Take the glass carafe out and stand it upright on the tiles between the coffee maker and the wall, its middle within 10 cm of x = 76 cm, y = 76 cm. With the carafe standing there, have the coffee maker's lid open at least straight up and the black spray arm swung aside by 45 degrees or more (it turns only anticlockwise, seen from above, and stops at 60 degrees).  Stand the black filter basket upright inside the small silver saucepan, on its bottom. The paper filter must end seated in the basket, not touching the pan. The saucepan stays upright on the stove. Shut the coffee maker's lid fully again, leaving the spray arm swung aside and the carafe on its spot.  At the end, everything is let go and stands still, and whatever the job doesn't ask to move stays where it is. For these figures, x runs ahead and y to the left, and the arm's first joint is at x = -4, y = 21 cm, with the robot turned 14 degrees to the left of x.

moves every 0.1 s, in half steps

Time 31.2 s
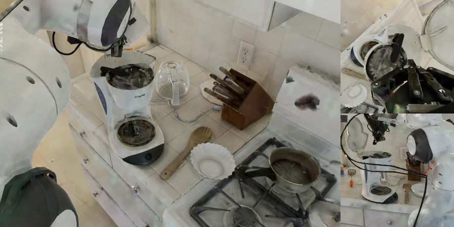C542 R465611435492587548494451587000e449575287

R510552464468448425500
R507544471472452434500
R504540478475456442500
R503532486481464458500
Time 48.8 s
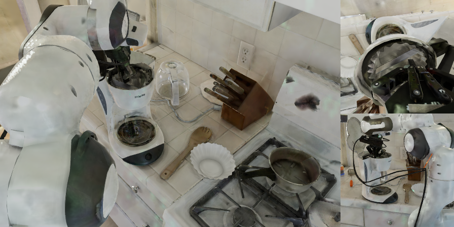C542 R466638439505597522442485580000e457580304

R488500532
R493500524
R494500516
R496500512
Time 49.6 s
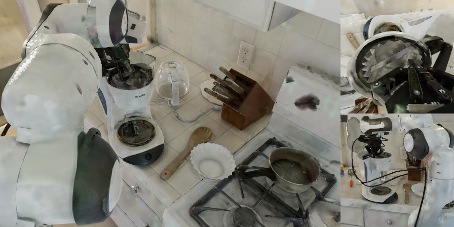C542 R466637440506597521442486580000e458580306

R546458437472500480530
R544444433463498474530
R538436442457498469527
R527440458455498470518
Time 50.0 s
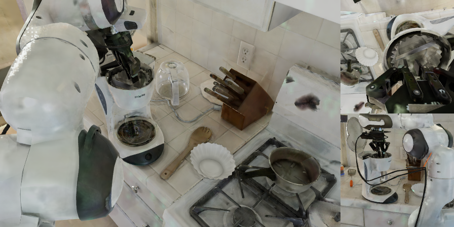C542 R474629429522598503442510581026e458582309

R523470467460500477509
R524498471466500482500
R523522477476500490500
R521532478482500495500
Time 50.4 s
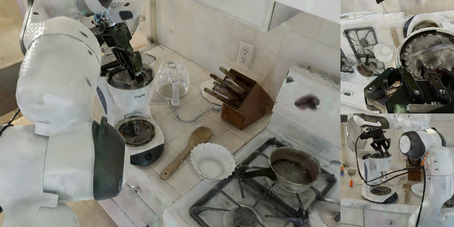C542 R478628425532594488445529578031e459585317

R515532480489498498500
R510530479492498498500
R507522478494498499500
R506516481
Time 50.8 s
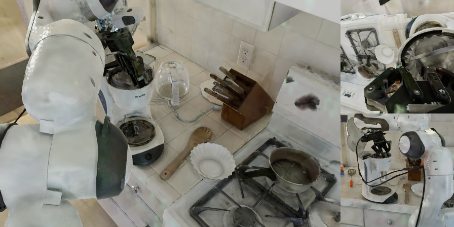C542 R479631424532593485445531577031e460586318

R506510484
R504506485
R504506485
R504506485
R504504488
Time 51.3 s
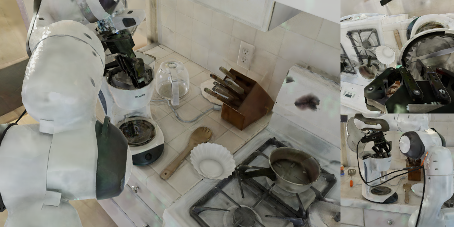C542 R479632423533593484445532577031e459586317

R502502492
R502500492
R502500492
R502500492
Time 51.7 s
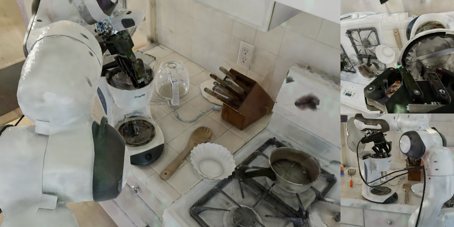C542 R479632423534593485445532577031e459585316

R502500492
R502500492
R502500492
R502502492
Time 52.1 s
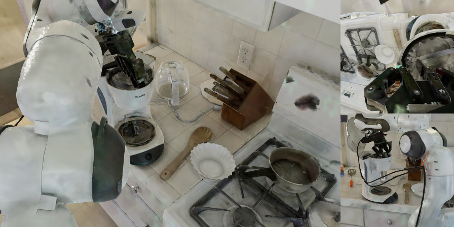C542 R479632423533593486444531577030e459585315

R503502493
R503502493
R503502493
R503508493
R501514494
R501524494
R501532497
R501534502
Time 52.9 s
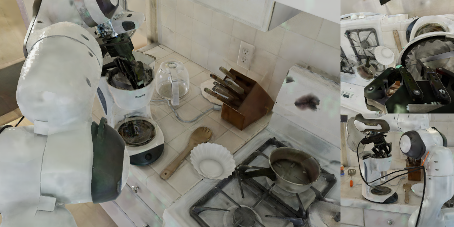C542 R479635422532593485443532576030e459585315

R501534504503502501500
R502526506
R503518505
R504512502507504503492
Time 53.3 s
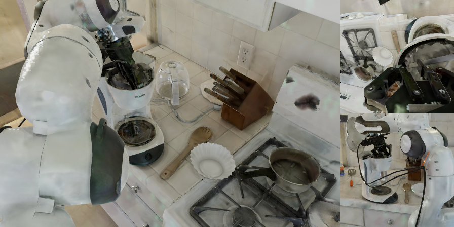C542 R478637423532594486443531576030e459584314

R504510502509504506492
R505508504519504514494
R500502507528502517500
R502500506532500519492
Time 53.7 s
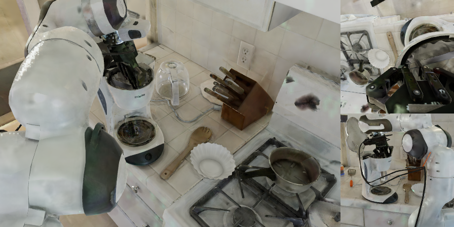C542 R479638423524597493442520579022e458582309

R499496503532498519492
R500494500531498517492
R495494503530498516500
R497496502525498512500
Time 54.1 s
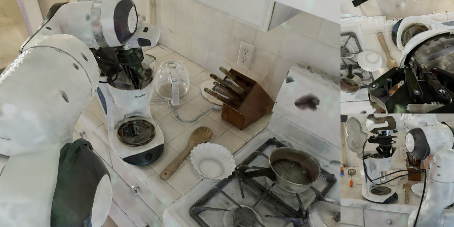C542 R479637423513599508442501581014e455578299

R496496501521498510500
R497498499515498504500
R497500499508498502500
hold
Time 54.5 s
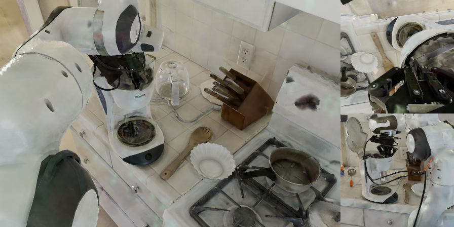C542 R479636423509598516442493581014e453577294

hold
R498504501499498498486
R498504501499498498486
R498502501499498498489
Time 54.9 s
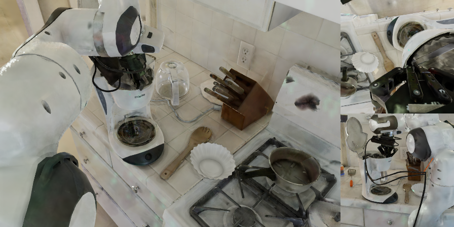C542 R480637422510598516442493581006e453576293

R492502506499496498495
R492502506499498498495
R493502507499498498495
R493502507
R493502507
R495502506
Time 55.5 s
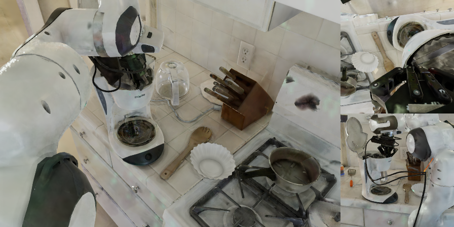C542 R480637422510598516442493581006e453576293

R495502506
R495502506
R495502506
R496502505
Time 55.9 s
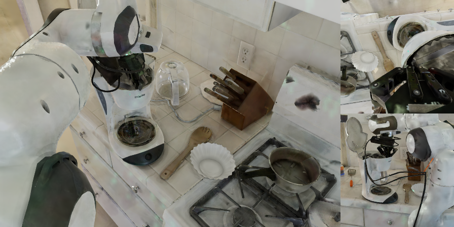C542 R479637422511598516441494580006e452576293

R499502506
R499502506
R499502506
R499502506
R499502506
R499502506
R498502504
R498502504
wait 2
R499492503501502502495
R500482500502500503495
R502464499
R503446498505500507495
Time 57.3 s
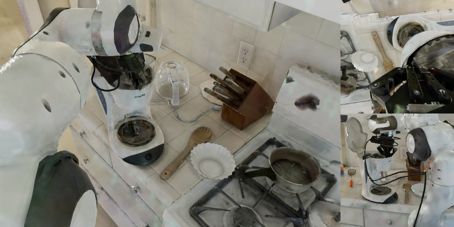C542 R479636422511598515441494580006e453577294

R505416494506500505495
R508392494509500506495
R507368493509500506495
R509354492509500506495
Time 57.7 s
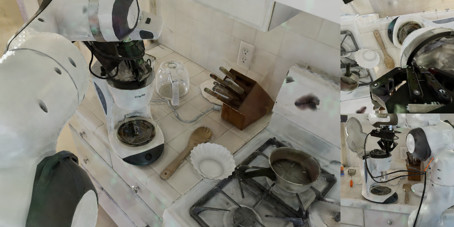C542 R480625422511598516442493581006e453577294

R520376472506498505495
R532402454506498505495
R557440417506496505495
R578464384506496505495
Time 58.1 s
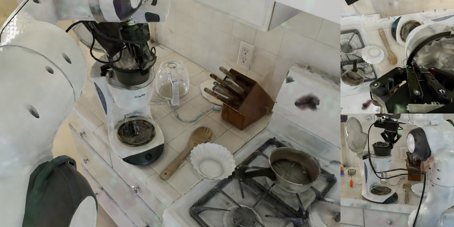C542 R485615416509598516443492581006e453576291

R588482360505496504495
R591496346507498503495
R582534364507498500495
R575568390510500500495
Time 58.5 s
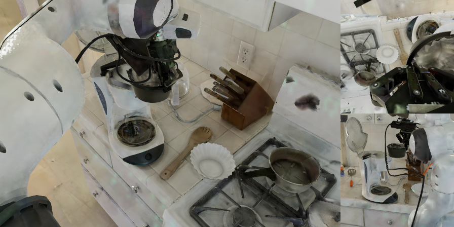C542 R500617398508599513443494582006e449575282

R577604421512500499495
R581628442512502499495
R599628450512502499495
R614618454513504498495
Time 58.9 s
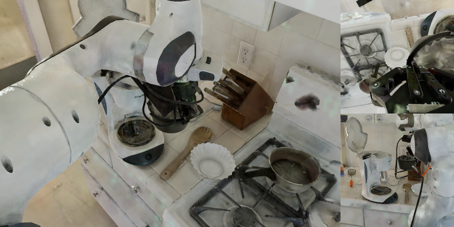C542 R513638389508599512445494583006e448575278

R634592459513504498495
R650572465513504498495
R666552476513504498495
R677540486512502497495
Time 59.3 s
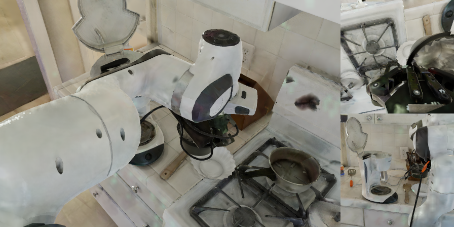C542 R534653383508599513448493585006e454575282

R684530500512502497495
R690520513511502495495
R695510534511502495495
R700504548511502495495
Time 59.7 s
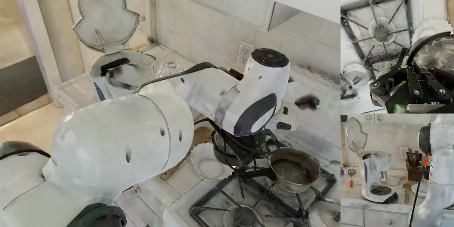C542 R558661382508599513450493586006e467578291

R686498557511502498495
R676492559511500498495
R639484551511500498495
R604476538509498499495
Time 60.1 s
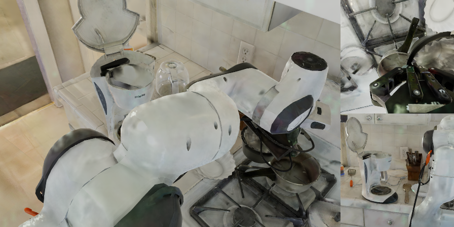C542 R580666388510599514451493587006e482585302

R566468525509498499495
R539460515509498499495
R523456506509498499495
R517454500509498499495
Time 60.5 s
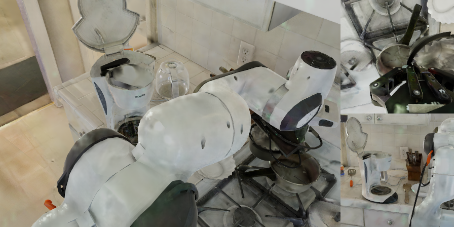C542 R585667391510599514451493587006e486589306

R513456498509498499495
R512460497507498500495
R511466495507498500495
R505476494
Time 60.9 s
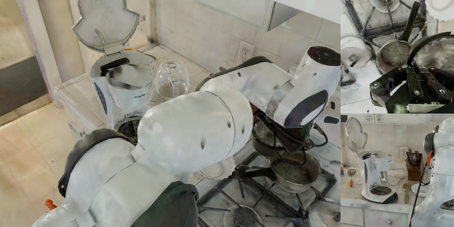C542 R587663391510598517450490586006e486589306

R501488494
R495496496
R493500497
R493502497
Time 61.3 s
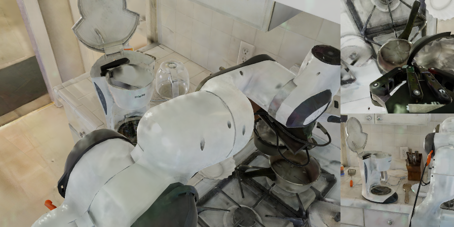C542 R587661391510598518450489586006e486588305

R494502499
R494502499
R494502499
R494502499
R494502499
R497502499
hold
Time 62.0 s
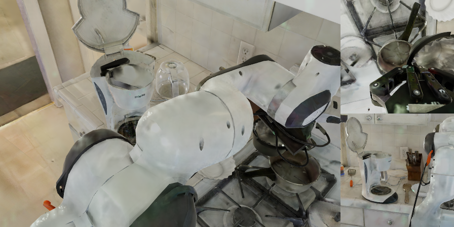C542 R586661391509598518450489586006e486588305

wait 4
R513506498
R523510494
R554526480
R584540467
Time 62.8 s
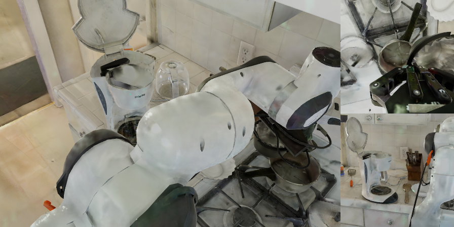C542 R588662389509598517450489586006e487588305

R609558462
R623568464
R601578482
R577584499
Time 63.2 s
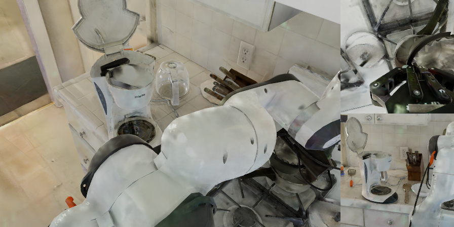C542 R600672381509598517451489586006e493592306

R550586512
R534584518
R525582512
R520584508
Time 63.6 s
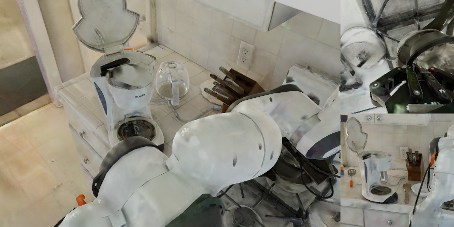C542 R603679382510598519451488586006e496595307

R515582504
R512570504
R513542505
R511518505
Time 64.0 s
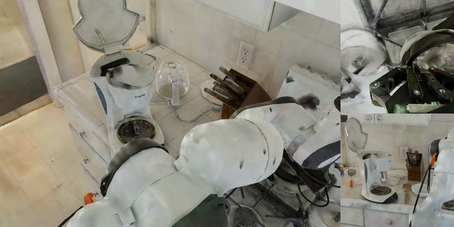C542 R604688382509598518451489586006e498598309

R511508505
R511510505
R508508509501498497514
R506508513501498497513
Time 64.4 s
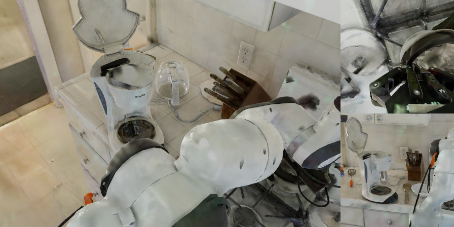C542 R604688382509598518450489586007e498598309

R506508513499500498513
R507508510499500498510
R507496503
R508482497
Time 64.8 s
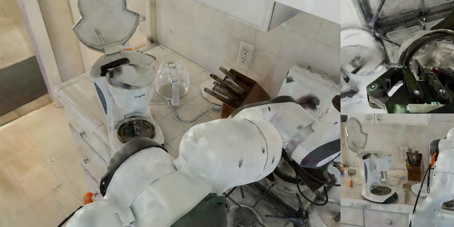C542 R603688383509598518450489586019e498598309

R501456494
R495430493
R479402495
R465384495
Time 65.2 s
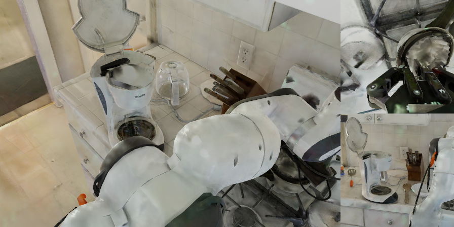C542 R603679383510598519449488585019e496595308

R465398495
R471420496
R483456492494504502500
R496484491494504502500
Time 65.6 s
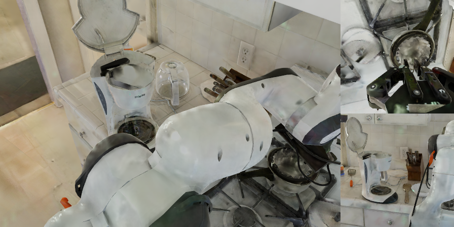C542 R598666384510597521448487585019e491591305

R502500489494504502500
R504506488492504503500
R504506488492504503500
R505506489494504502500
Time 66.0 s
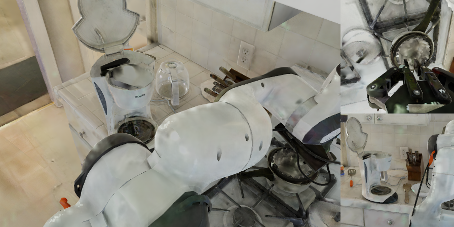C542 R597666384509598520449488585019e491591305

R507504493494504499500
R508502497
R506500501
R504500502
